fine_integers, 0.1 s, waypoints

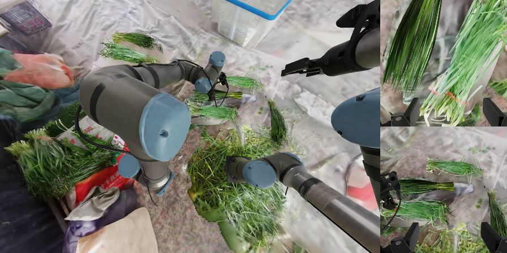R 376 -350 616, 47 2 -88, 4 -100 0, 88. L 498 -73 250, -1 0 -100, -91 -42 1, 87. Camera 51 9 946, 28 4 -96, 7 -100 -2
37569,-34979,61575,-30406,-589,-7578,8757,49848,-7298,25041,26436,-16884,-90,8714

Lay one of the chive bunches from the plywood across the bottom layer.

37570,-34979,61581,-30406,-589,-7579,8760,50887,-4981,28335,27159,-15731,-59,8760
